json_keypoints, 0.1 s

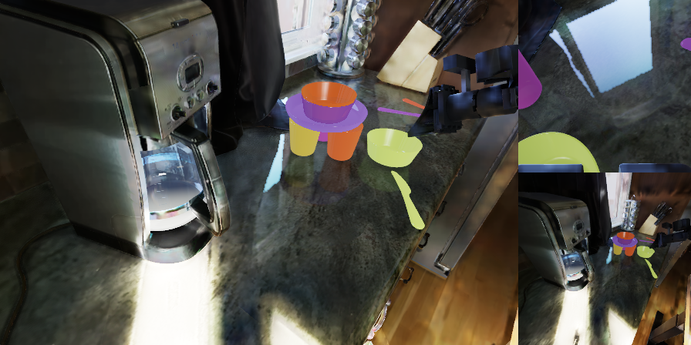R 418 -175 51, 84 -15 -53, -33 -91 -26, 0. Camera 271 548 411, 52 -60 -60, -75 -66 2
{"arm": {"points": [317.7, -156.8, 114.6, 421.4, -165.3, 54.1, 414.8, -183.9, 48.7]}}

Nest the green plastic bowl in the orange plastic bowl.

{"arm": {"points": [313.3, -154.0, 162.8, 418.1, -163.4, 104.2, 411.7, -181.6, 99.0]}}
